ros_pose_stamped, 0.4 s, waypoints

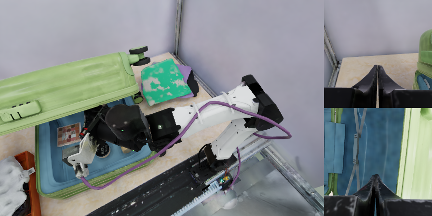R 246 46 352, 78 61 -14, 11 8 99, 0. L 456 392 268, 98 -10 15, -11 -99 3, 0. Camera -114 3 753, 52 -29 -80, -49 -87 0
right_pose: {position: {x: 0.2462, y: 0.0461, z: 0.3523}, orientation: {x: 0.333, y: 0.676, z: 0.592, w: 0.286}}
right_gripper: {position: 0.0000}
left_pose: {position: {x: 0.4559, y: 0.3917, z: 0.2678}, orientation: {x: 0.652, y: -0.024, z: 0.757, w: 0.049}}
left_gripper: {position: 0.0000}

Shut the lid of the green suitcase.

right_pose: {position: {x: 0.1794, y: 0.0331, z: 0.2388}, orientation: {x: 0.365, y: 0.628, z: 0.616, w: 0.304}}
left_pose: {position: {x: 0.4532, y: 0.3940, z: 0.2822}, orientation: {x: 0.652, y: -0.033, z: 0.756, w: 0.044}}
